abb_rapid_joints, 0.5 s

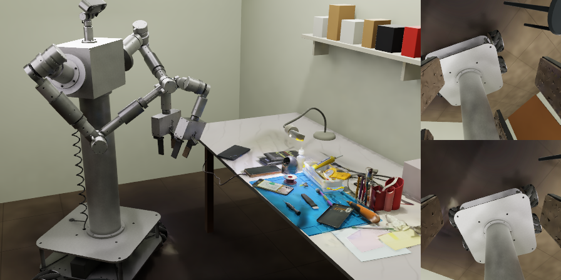R joints 135 -121 -93 -88 0 124 53, 404 -60 102, 0 0 -100, -29 -96 0, 78. L joints 10 126 -82 -37 -42 98 -44, 481 -107 103, -32 -23 -92, -21 -93 30, 78. Torso joints 142. Base. Camera 1152 -1826 839, -28 90 -34, 95 30 0
T_ROB_R: MoveAbsJ [135.1,-121.4,-93.2,-88.2,0.2,123.9,52.5], vmax, fine, tool0;
T_ROB_R: g_MoveTo 78.0;
T_ROB_L: MoveAbsJ [10.2,125.7,-81.5,-37.1,-41.6,98.2,-44.1], vmax, fine, tool0;
T_ROB_L: g_MoveTo 78.0;
Set_torso [142.0];
Set_base [0.0,0.0,0.0];

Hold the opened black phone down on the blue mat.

T_ROB_L: g_MoveTo 77.3;
Set_base [24.0,-2.1,0.0];
